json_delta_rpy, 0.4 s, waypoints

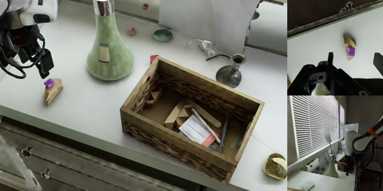R 365 43 165, 0 0 -100, 2 100 0, 71. Camera 78 -532 879, 45 36 -82, 63 -77 0

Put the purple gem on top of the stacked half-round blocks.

{"done": true}
